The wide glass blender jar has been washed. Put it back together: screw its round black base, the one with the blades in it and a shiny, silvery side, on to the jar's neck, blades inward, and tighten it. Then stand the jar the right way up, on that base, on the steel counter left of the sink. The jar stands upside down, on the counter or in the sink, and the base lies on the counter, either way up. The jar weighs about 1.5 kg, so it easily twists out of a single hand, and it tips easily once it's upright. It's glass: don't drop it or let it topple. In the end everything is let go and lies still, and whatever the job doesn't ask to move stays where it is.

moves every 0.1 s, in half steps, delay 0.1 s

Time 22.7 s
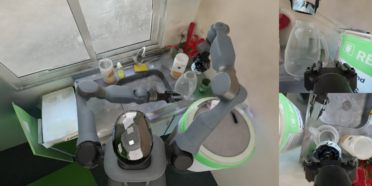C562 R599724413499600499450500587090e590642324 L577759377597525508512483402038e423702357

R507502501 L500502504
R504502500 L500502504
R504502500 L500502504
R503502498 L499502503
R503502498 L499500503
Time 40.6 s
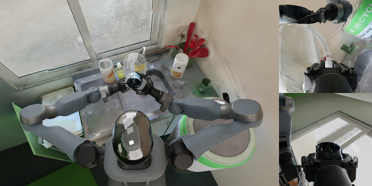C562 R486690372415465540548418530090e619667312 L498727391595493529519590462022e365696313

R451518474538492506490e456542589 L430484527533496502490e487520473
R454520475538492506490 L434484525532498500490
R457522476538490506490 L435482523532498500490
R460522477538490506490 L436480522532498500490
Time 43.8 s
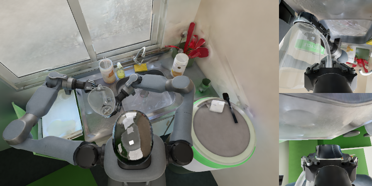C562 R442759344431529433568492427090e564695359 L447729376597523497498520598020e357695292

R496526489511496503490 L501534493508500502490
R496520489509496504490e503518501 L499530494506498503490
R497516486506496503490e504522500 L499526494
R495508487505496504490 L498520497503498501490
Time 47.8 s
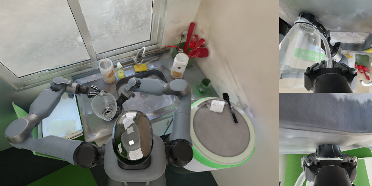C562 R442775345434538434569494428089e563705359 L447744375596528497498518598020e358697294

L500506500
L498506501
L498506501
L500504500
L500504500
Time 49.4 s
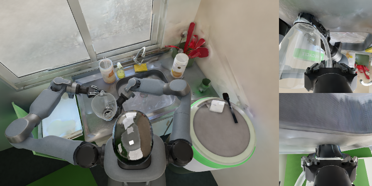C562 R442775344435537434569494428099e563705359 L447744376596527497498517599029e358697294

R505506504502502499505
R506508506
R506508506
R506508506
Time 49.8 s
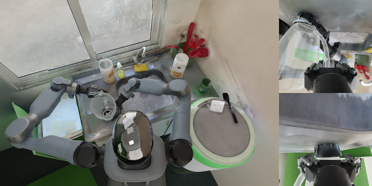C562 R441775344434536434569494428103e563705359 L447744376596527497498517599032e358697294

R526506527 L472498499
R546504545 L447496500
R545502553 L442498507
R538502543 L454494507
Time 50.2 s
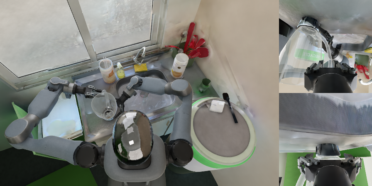C562 R447774349434536434569495428103e565705359 L441744375596527497498517598032e358697293

R532502533 L462490505
R528502530 L467490507
R524504523 L473490506
R520504519e498490501 L480492504
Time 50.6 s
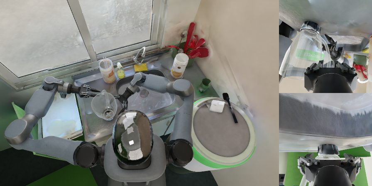C562 R452773355434536434569495428103e567704359 L434743376596528497498518598032e358697292

R518504515e497490502 L483492503
R516510512 L488492502
R514510508 L489492501
R514510508 L489494501
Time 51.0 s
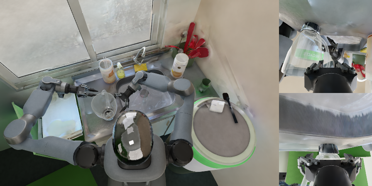C562 R455771358434536434569496428103e568703358 L430742376596527498497517598032e358694292

R514510508 L492494502
R515508510 L490494503
R512508509 L492494502e510456513
R508510507 L494496501
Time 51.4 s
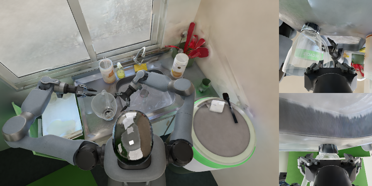C562 R456771359434536434569495428103e568703358 L429742376596527499496517598032e359689294

R505510502 L496498500
R506510499 L498496501
R506510499 L500496500
R504508500 L500496500
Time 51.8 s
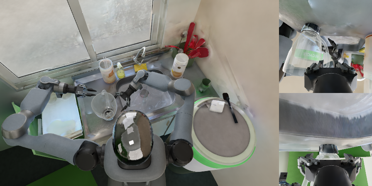C562 R456771360434537435569495428103e568703358 L429742376596528499496517598032e359685295

R503506501 L500496500
R502504499
hold
hold
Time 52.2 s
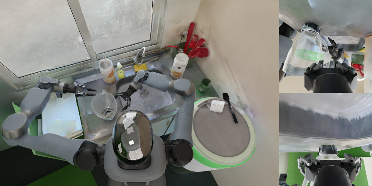C562 R457772360434537435569495428103e568703358 L429742376596528499496517599032e359685295

hold
hold
hold
hold
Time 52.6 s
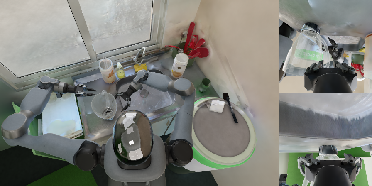C562 R457772360434537435569495428103e568703358 L429741376596528499496517599032e360685295

hold
hold
hold
hold
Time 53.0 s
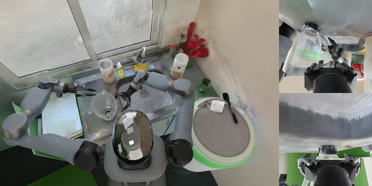C562 R457772360434537435569495428103e568703358 L429741376596528499496517599032e360685295

hold
hold
hold
hold
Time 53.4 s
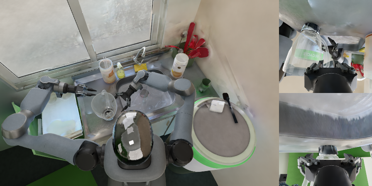C562 R457772360434537435569495428103e568703358 L429741376596528499496517599032e360685295

done
